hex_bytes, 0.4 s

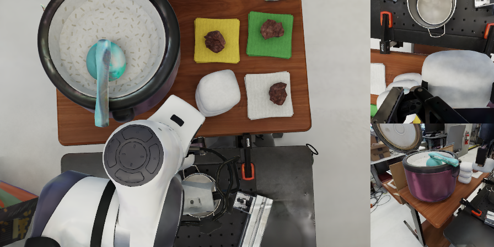R -5 825 5, 12 99 2, -98 12 -15, 71. Camera 1003, 2 100 7, 100 -2 0

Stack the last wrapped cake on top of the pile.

68B6337D78027E478C2FB
